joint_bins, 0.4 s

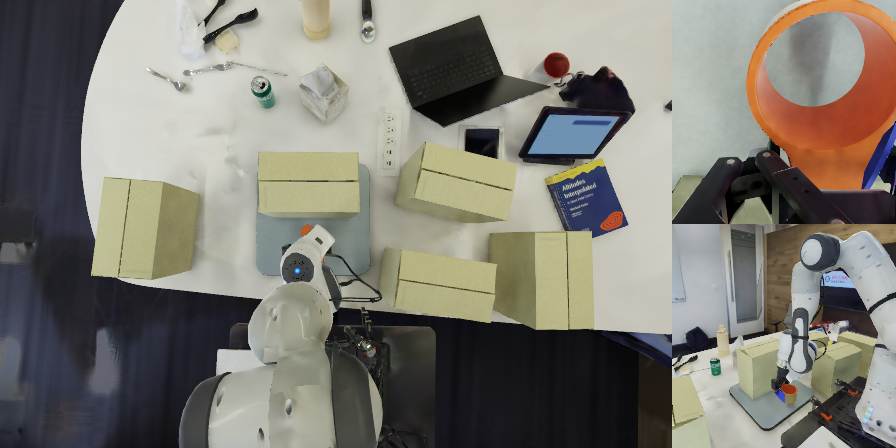R joints 16 37 -8 -146 -17 191 22, 426 73 90, 12 0 -99, -4 100 -1, 64. Camera 451 8 1107, 4 -2 -100, 1 -100 2

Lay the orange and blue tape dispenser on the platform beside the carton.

132 136 128 131 132 132 129 68
